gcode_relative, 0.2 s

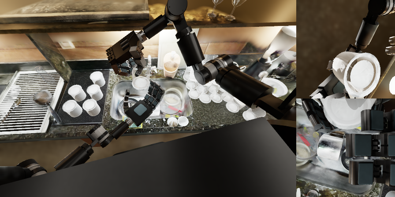R 476 -60 309, -12 -42 -90, -53 -74 41, 0, tips -113 -75 122, -90 -85 106, -54 -87 104, -34 -107 98. L 428 -60 239, 10 5 99, -11 -99 7, 114, tips -110 44 143, -161 175 130, -135 196 128, -107 212 121. Base. Head -14 57. Camera 40 -17 769, 53 -13 -84, -24 -97 0

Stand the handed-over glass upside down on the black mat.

T2 G91 G1 X5.3 Y-2.5 Z18.6 A1.0 B-1.1 C0.1 S114.0
